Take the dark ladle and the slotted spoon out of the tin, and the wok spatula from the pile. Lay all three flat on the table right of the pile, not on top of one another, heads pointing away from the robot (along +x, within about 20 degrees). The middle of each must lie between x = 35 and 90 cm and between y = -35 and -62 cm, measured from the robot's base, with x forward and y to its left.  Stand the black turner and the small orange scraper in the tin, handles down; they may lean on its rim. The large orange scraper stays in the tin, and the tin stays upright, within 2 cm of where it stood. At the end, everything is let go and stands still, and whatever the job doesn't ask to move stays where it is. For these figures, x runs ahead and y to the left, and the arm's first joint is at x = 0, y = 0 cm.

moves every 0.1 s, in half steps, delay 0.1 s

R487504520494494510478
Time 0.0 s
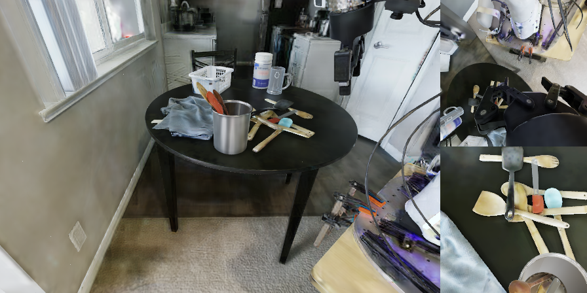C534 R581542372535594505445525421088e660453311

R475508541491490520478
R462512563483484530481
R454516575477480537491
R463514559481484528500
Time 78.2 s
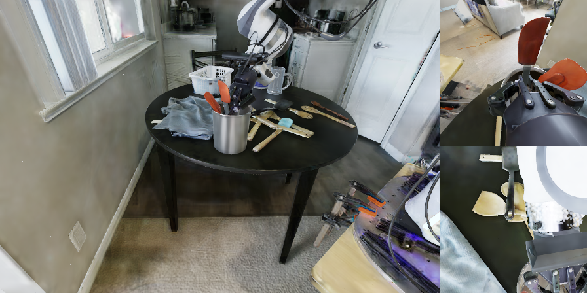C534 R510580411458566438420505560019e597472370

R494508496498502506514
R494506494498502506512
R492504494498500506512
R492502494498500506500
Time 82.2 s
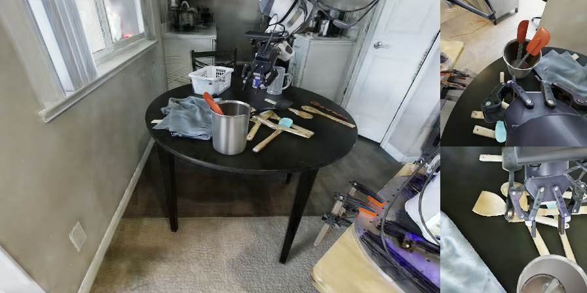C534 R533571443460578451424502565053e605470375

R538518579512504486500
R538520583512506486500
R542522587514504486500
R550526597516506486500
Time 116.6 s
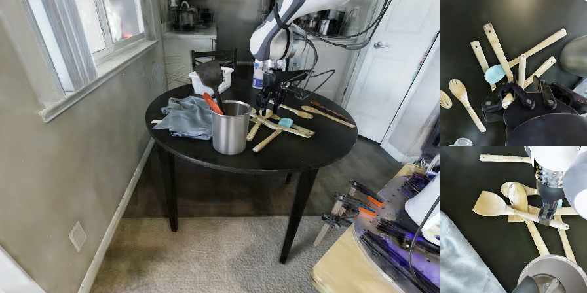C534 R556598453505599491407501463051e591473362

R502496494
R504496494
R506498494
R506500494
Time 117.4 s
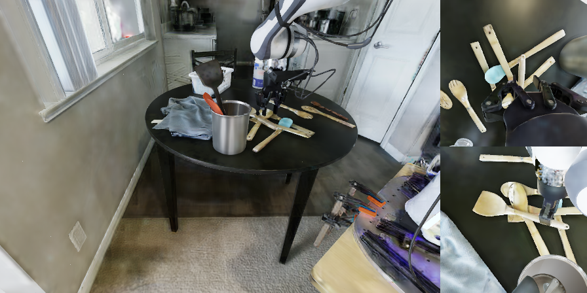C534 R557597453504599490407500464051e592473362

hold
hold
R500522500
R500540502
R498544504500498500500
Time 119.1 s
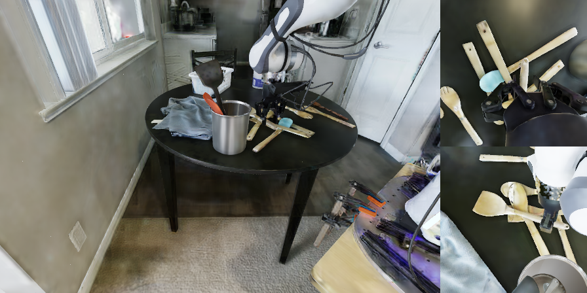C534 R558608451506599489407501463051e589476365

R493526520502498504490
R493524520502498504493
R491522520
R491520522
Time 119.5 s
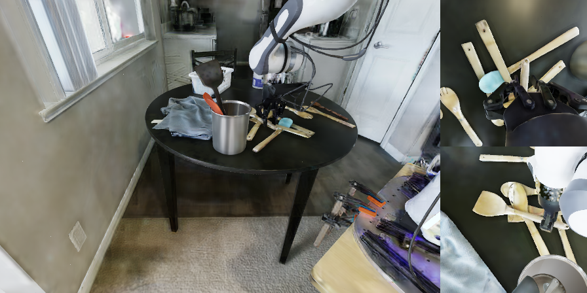C534 R558609451506599489407502464040e589477365

R491520522
R493518520
R494514516
R496508510
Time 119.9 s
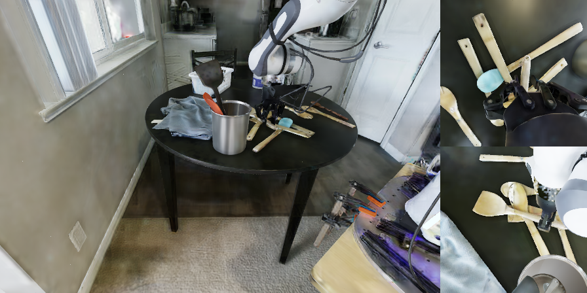C534 R557611453504599490407500463040e588479366

R496502504
R496498500
R498496496
R500496496
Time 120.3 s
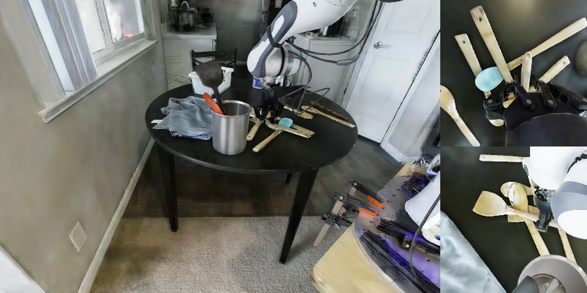C534 R556612454504599491407500462040e587480367

R502496496
R502496496
R502496496
R502496496
R502496496
R502496496
R502496496
R502496496
R502496496
R502496496
R504498496
R504498494
R504500496
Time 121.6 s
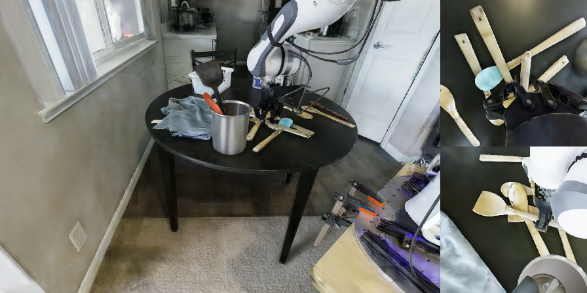C534 R556611454504599491407500463041e588480367

R502500496
hold
hold
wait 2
R500500500500500500460
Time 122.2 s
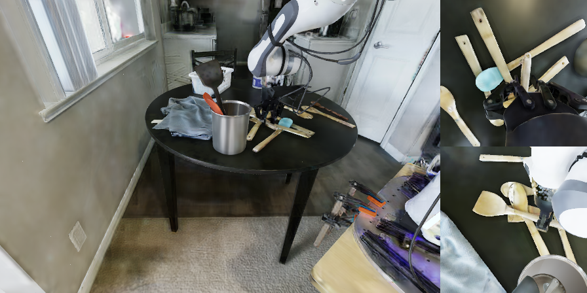C534 R557611454504599490407500463041e588479367

R500500500500500500460
R500500500500500500463
R500500500500500500473
R500500500500500500477
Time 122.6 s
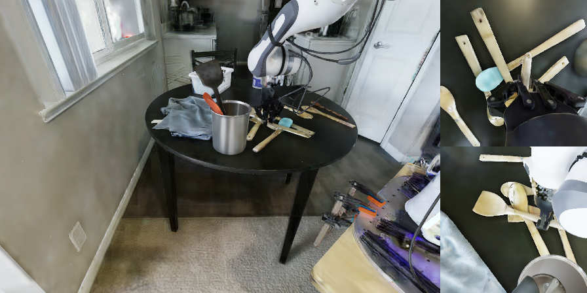C534 R557611454504599490407500463023e588479367

R500500500500500500477
R500500500500500500477
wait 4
R500482500
R500466500
R502446498
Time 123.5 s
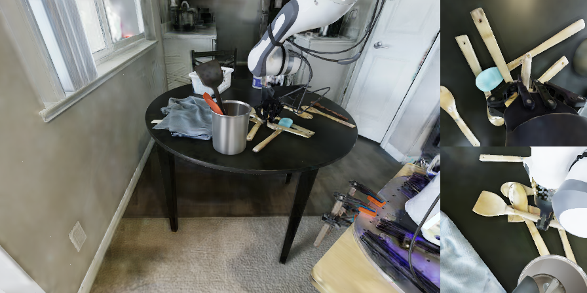C534 R556611454504599490407500463023e588479366

R504430498
R506406496
R506390496
R506414494
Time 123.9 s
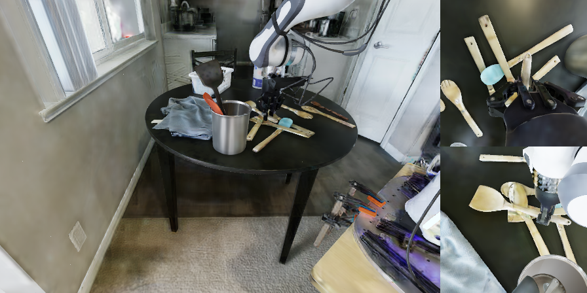C534 R556600454503600491408500462023e592474364

R506446494
R506478494
R508496496
R508502498498500494490
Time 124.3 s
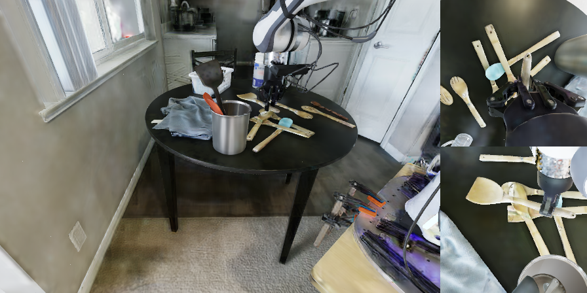C534 R556593454502600490407498462023e596470363

R506500500
R504498502
R502498506
R500498506
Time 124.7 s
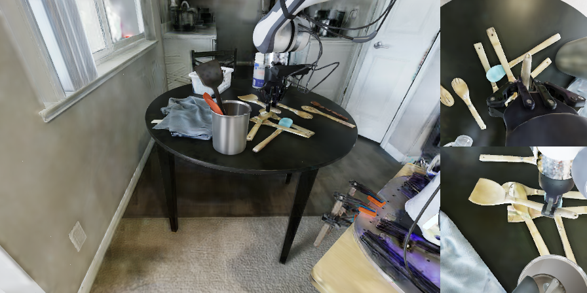C534 R557593453503599489407499462023e596470363

R498500506
R496500506
R496502506
R498502506
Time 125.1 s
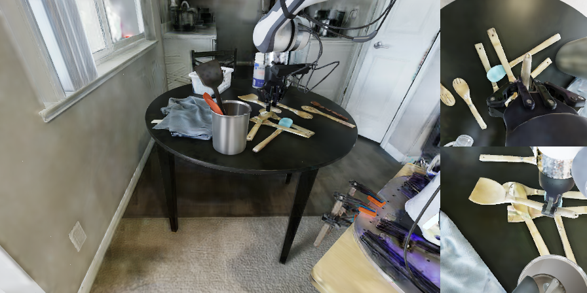C534 R557592453504599489407499462023e596470362

R498502506
R500502504
hold
hold
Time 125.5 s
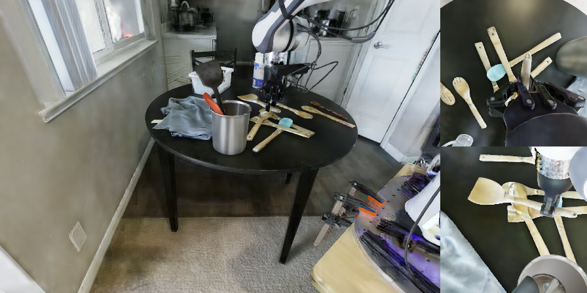C534 R557593453504599490407500462023e595470363

hold
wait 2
R524502515502498500490
R551506531
R555508533
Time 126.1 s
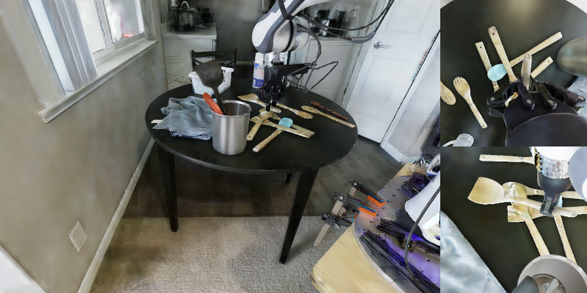C534 R558593455505599490407501463023e595470364

R569510540502494500490
R575512542504490500490
R579514546504488498490
R561512536504490500490
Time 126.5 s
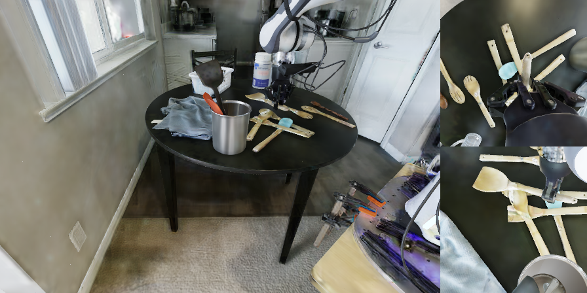C534 R568593460506599490407502462023e597471366

R563514538504490500490
R565514542506488500490
R573516550508486500490
R559514543508488502490
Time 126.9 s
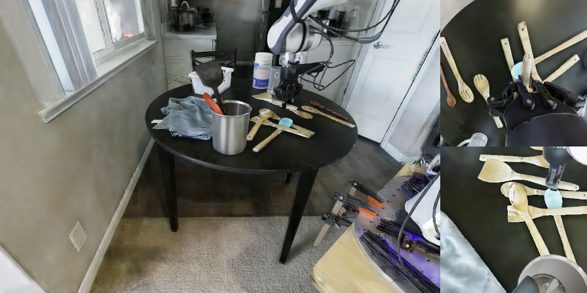C534 R579594467508599490408504460023e599471370

R561514544506488502490
R563514544506488500490
R571516552508488500490
R555514545508490500490
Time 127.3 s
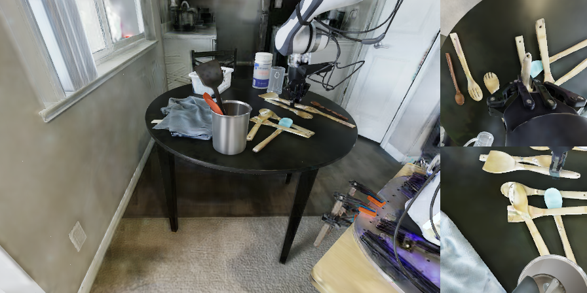C534 R589596472509599491409505458023e600472373

R557514549508488500490
R559514551506488500490
R567516558506486500490
R553514549506488500490
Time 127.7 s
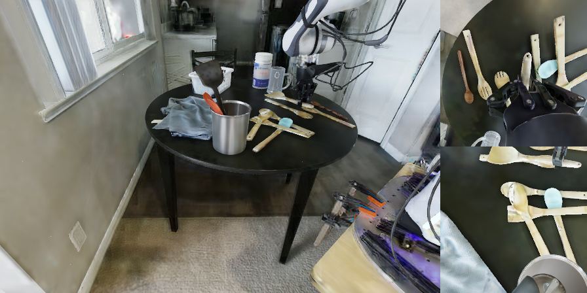C534 R599597477510599493410506456023e602473377

R555516551508488500490
R557516555508488500490
R565516558508488500490
R551514551506488502490
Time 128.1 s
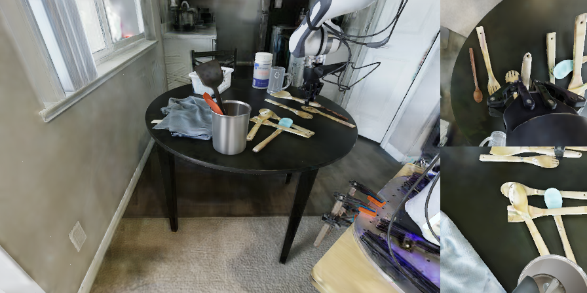C534 R610598484512599494412508454023e604476382

R555514553506488502490
R557514557508488500490
R566516562508488500490
R551514551508488500490
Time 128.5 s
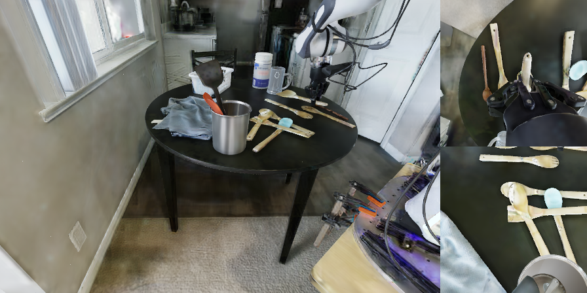C534 R619599489512599495413509452023e607478386

R555516555506488500490
R557514559506488500490
R566514564508486500490
R551512555506488500490
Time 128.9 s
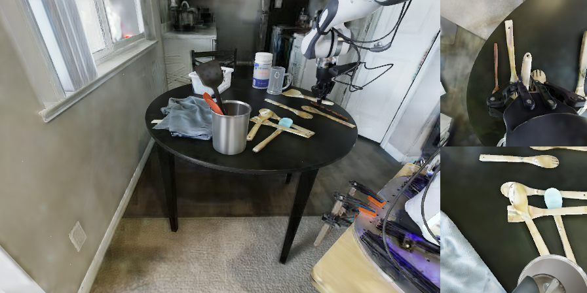C534 R630600497514599497414510450023e610481392

R555512557506488500490
R556512561506488500490
R564512566506488500490
R551510557506490500490
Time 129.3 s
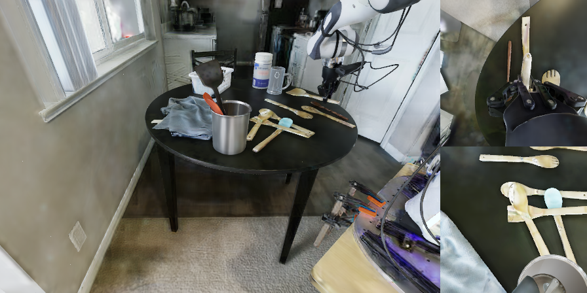C534 R638601503515599498415512448023e614484396

R553508559504490500490
R554506565504488500490
R558504571504488500490
R543506557502490502490
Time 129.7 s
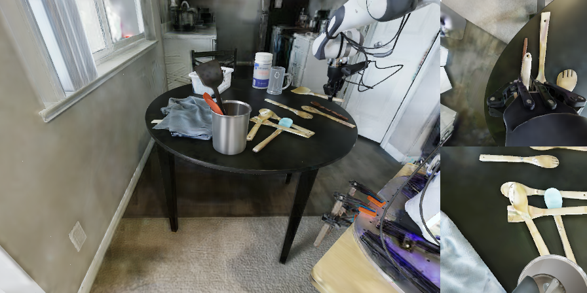C534 R649601511516599501417514447023e619489402

R542502563500492502490
R538500573500492502490
R540496585500492502490
R534518577502492502490
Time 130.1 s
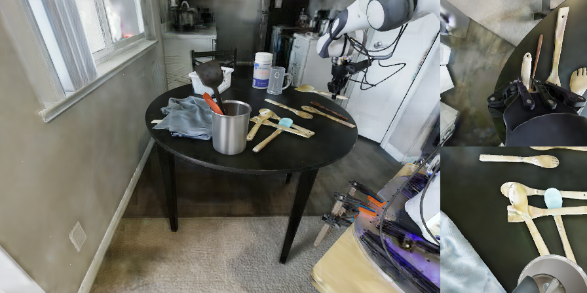C534 R656600519516599501417514446023e624496407

R526540561502492502490
R515554546500492502490
R503558532500492502490
R497548524500492502490
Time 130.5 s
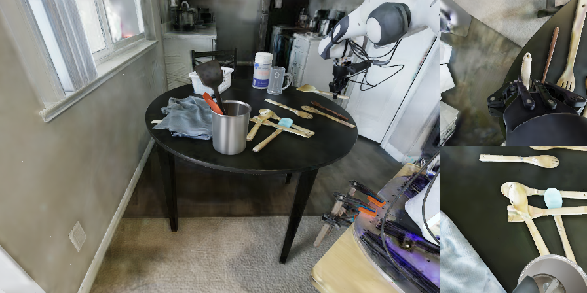C534 R661604525516599501417514446023e629503411

R492538518502494502490
R492524516502494504490
R492520514502496504490
R494518514504496504490
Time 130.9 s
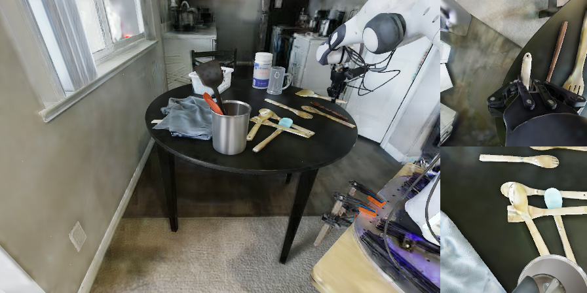C534 R661610526517599500418514444023e630508413

R494520512504496504490
R494522512504496504490
R494522514504496504490
R494518516504496504490
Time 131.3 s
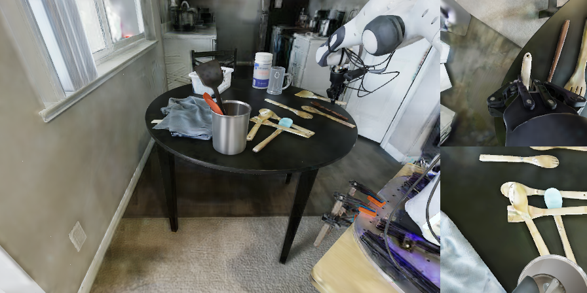C534 R660611526517599500418514444023e630509413

R496514516506498504490
R496510514506498504518
R496508514506498504518
R494508514506498504518
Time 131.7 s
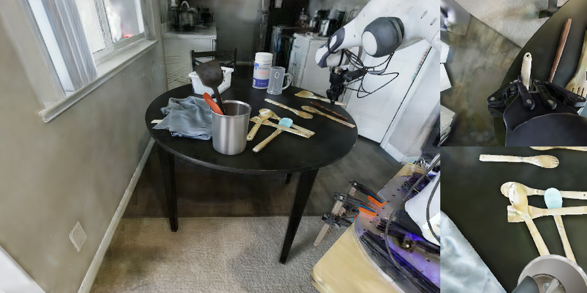C534 R661612526517599500418514444031e630510413

R494508514506498504509
R496508512504498504500
R498506508
R498504506
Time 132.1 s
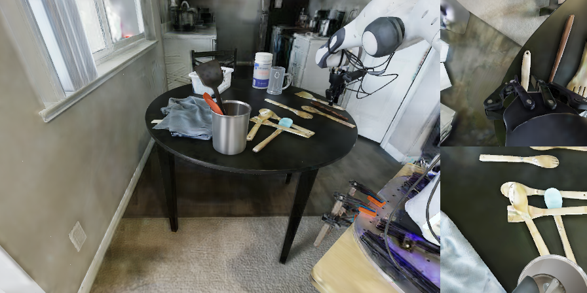C534 R660613527516599501418514444041e631510413

R498502504
hold
hold
hold
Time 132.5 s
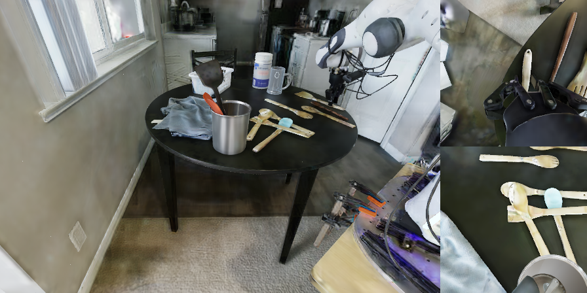C534 R660614528516599502418514444041e631511414

hold
hold
hold
hold
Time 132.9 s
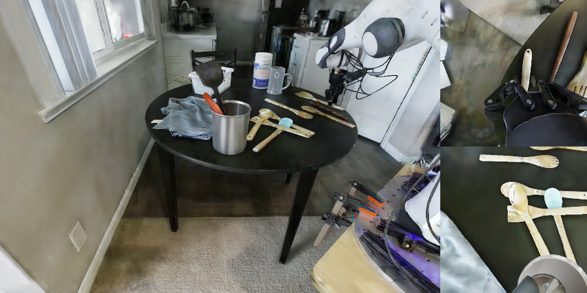C534 R660613528515599502419514444041e631510414

R500472498
R500446498
R500414494
R500388486
R497372464496500500540
R497364444494500498540
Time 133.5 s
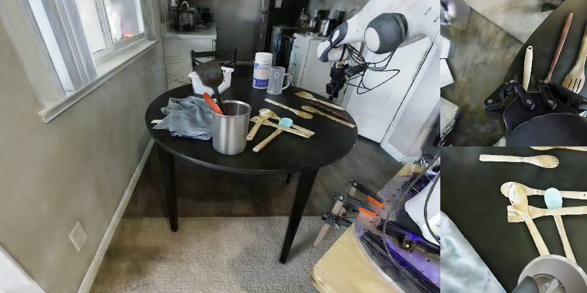C534 R660604531514599505419515444042e631507412

R494368414492500498540
R491374390490500498535
R491412396490502498526
R492450412490502500517
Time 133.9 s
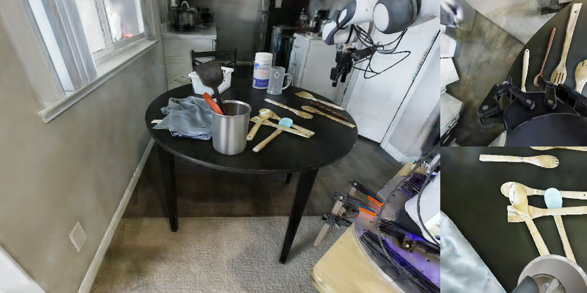C534 R659583526515599507419516444080e629493407

R496480430490502500508
R501498444490500498500
R505502454492500498500
R503498462492500496500
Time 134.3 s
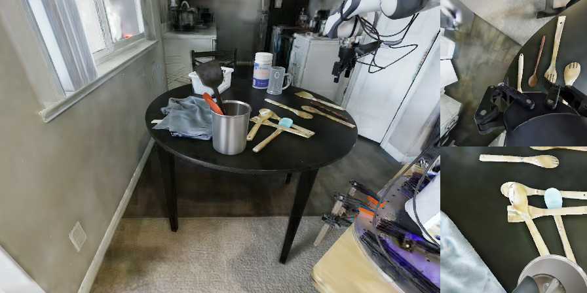C534 R658582521514599504419514444089e628487403

R501494468
R501494476
R502496484
R502500490
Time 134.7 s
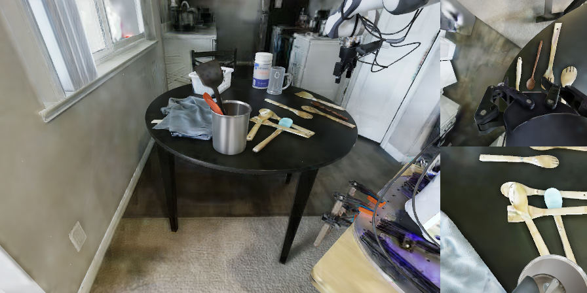C534 R658581518515599503419514443089e627485402

R502502496
hold
R500502504
R500502506
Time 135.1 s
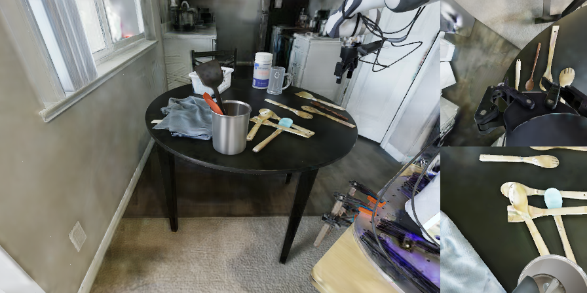C534 R659581517515599502419513443089e627484401

R500500506
R500500506
R500500506
R500500506
R500500506
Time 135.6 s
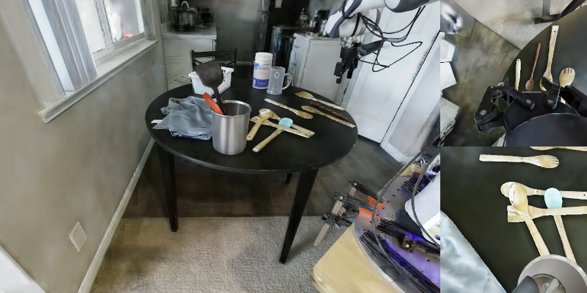C534 R658581517515599502419513443088e627484401

R500500506
R500502506
R500502506
R502504504
R502504504
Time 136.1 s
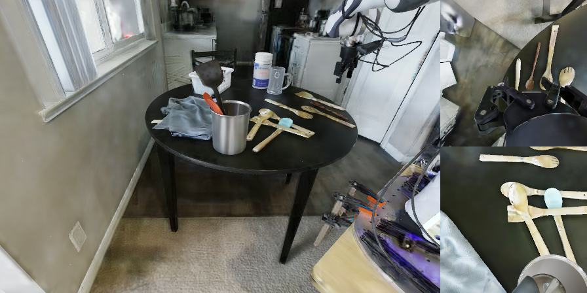C534 R658580517515599502419514443088e627484401

R502504502
R502502502
hold
hold
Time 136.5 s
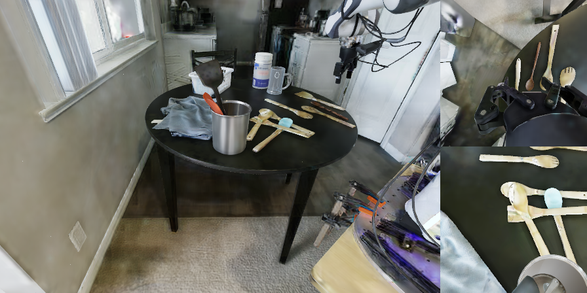C534 R658581517516599502419514443088e627485401

hold
hold
hold
hold
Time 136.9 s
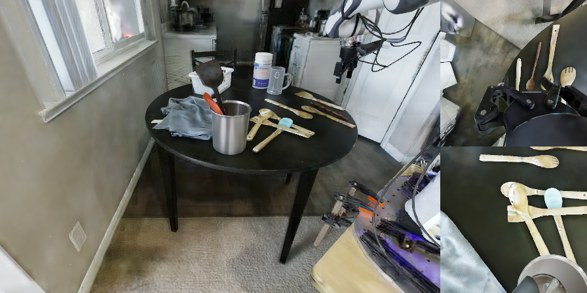C534 R659581518516599502419514443088e627485402

hold
hold
hold
hold
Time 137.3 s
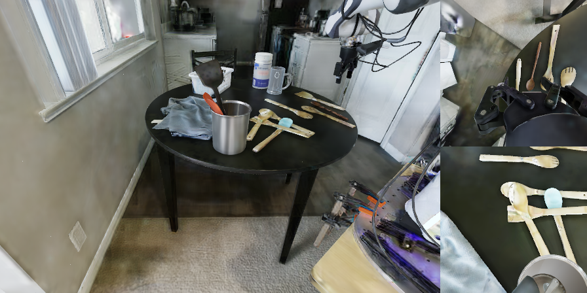C534 R659581518516599502419514443088e627485402

hold
hold
hold
hold
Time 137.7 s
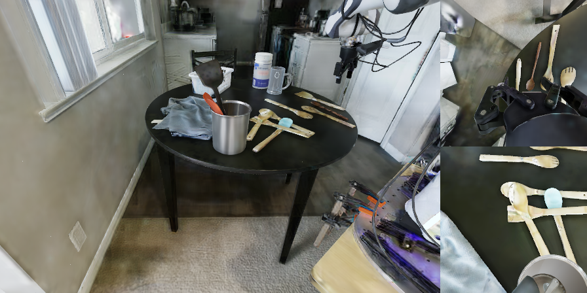C534 R659581518516599502419514443088e627485402

hold
hold
hold
hold
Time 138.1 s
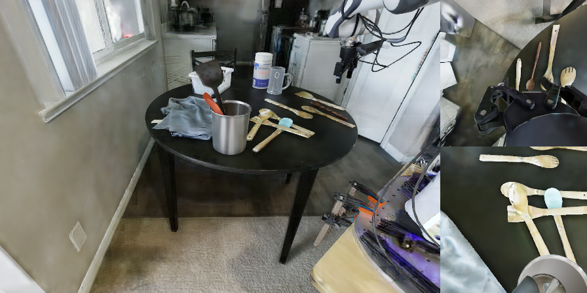C534 R659581518516599502419514443088e627485402

done
